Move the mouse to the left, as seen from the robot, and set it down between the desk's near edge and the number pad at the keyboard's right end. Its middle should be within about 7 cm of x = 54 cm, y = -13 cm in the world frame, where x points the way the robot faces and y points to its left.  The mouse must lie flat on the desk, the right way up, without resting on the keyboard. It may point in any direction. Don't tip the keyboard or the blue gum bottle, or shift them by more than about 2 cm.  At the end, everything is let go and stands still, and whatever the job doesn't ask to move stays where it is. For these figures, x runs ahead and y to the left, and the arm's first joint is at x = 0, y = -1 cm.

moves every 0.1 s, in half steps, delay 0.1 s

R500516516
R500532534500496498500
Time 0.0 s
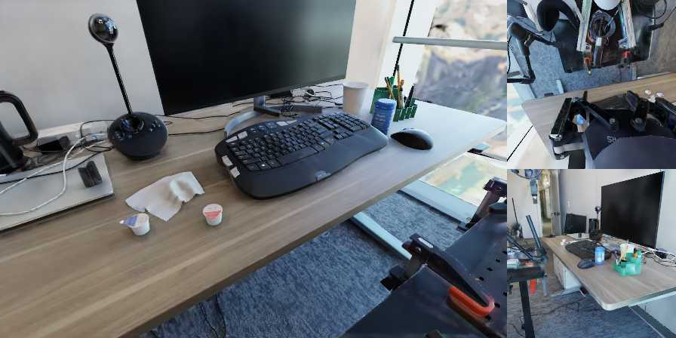C532 R608497340486599495410485460088e642404229

R501558564502494496500
R502578591502490496500
R502594613503486494500
R500602629501484494500
R497604640501482492500
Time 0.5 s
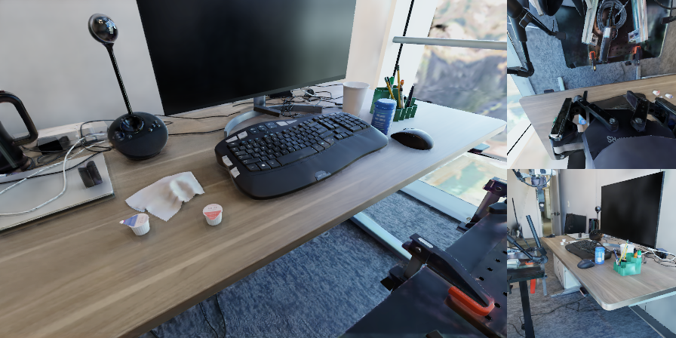C532 R609508350488599496411488456088e638401241

R497606646503482492500
R496606648503482490500
R496606648503480490500
R498606649503480490500
R498606649505480490500
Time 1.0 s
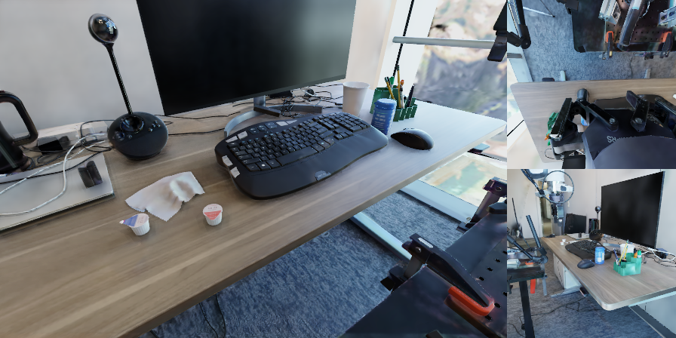C532 R609527372493600497416493447088e625403270

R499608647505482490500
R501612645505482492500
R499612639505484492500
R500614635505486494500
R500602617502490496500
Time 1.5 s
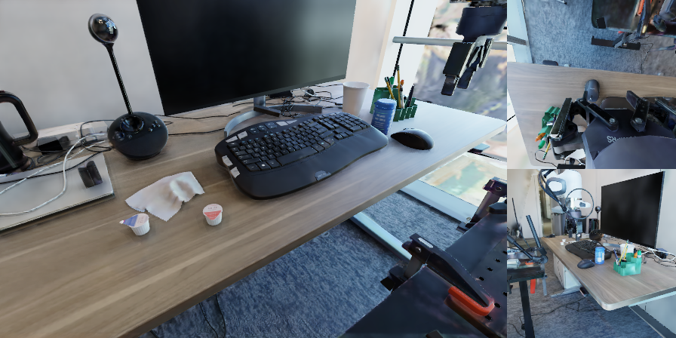C532 R609547393499600498421498439088e613415295

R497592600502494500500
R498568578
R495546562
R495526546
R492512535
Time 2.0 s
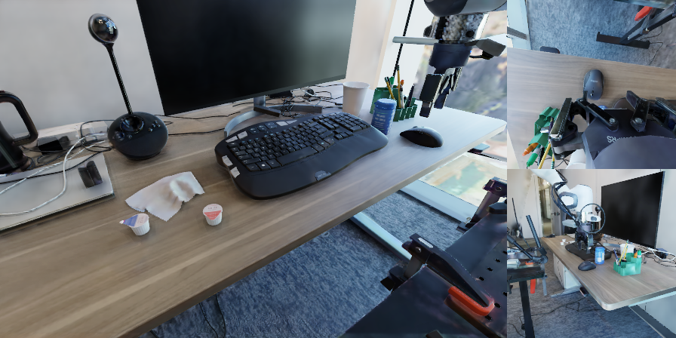C532 R610562405501600498423500436088e609428309

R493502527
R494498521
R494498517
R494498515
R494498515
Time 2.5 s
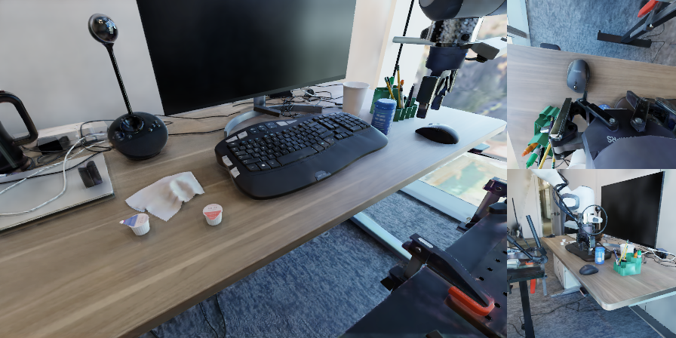C532 R610563407501600498423500436088e609430311

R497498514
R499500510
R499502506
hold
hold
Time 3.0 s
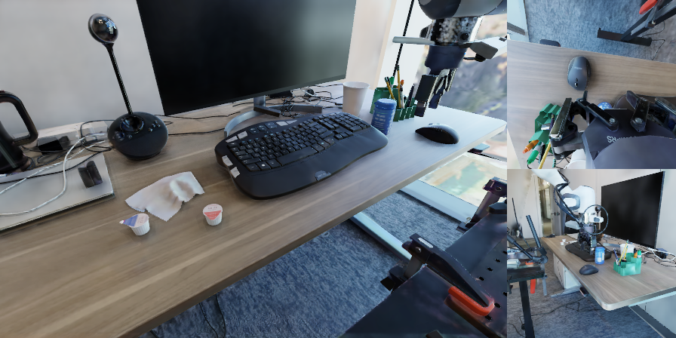C532 R609563409500600499423499436088e610430311

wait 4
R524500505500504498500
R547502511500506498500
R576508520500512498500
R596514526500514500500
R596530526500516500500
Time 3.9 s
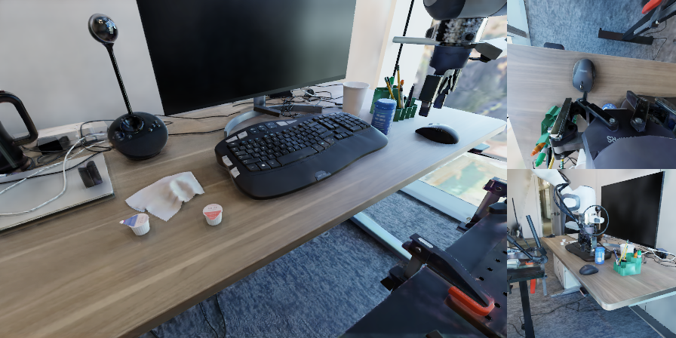C532 R615564410500600500421500439088e612432313

R586544525500514500500
R552566518498512498500
R525582513500508498500
R503582508
R495574508
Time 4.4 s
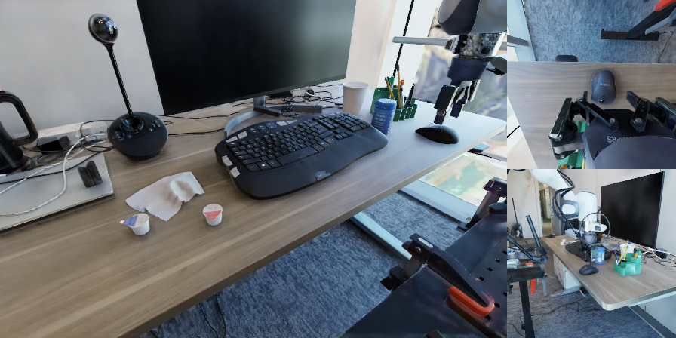C532 R629573413499600500416499445088e616438318

R495554508
R499536508
R501520508
R501512508
R499508506
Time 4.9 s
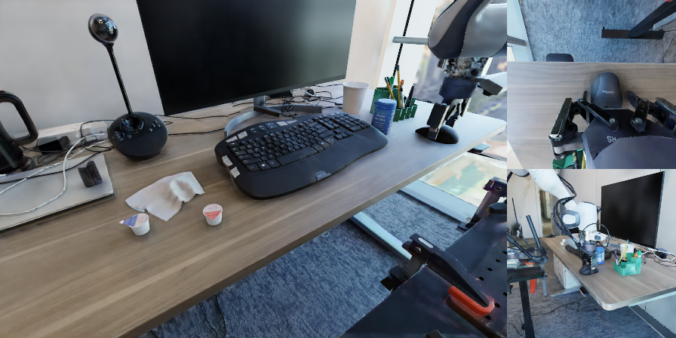C532 R628582413500600500416500446088e615444321

R500506504
R500504504500500500493
R500502502500500500493
R500502502500500500460
R500502502500500500460
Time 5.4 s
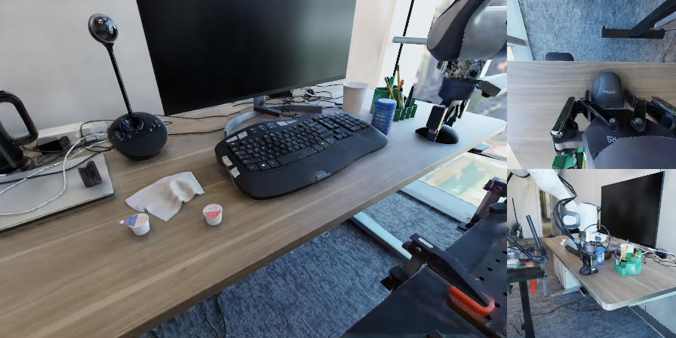C532 R628583414500600500416500446079e615445322

R500502502500500500460
R500502498498500500460
R500486498498500500460
R500468496498500500460
R500442496
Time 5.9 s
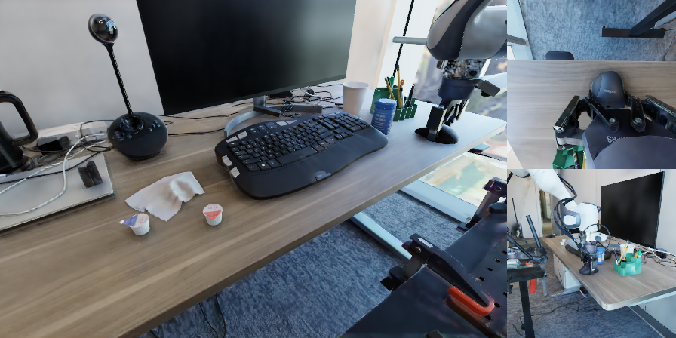C532 R628583414500600500416500446067e616445322

R500416496
R501404492
R503402486
R506426481
R507450475494502495490
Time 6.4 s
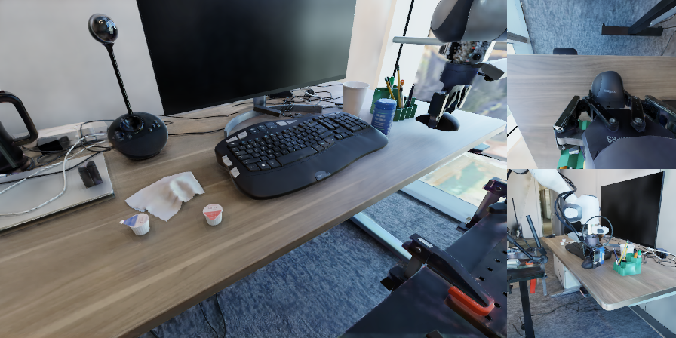C532 R627573417498600502416499446067e616441320

R507472471494502495490
R507482471494502495490
R505482470494502495490
R505480474494500495490
R504478478
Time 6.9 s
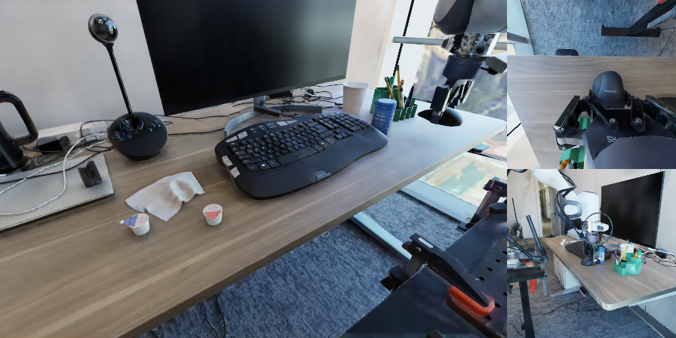C532 R628571416498600501416499446067e617438318

R500480484
R499488490
R499496494
hold
R502506500
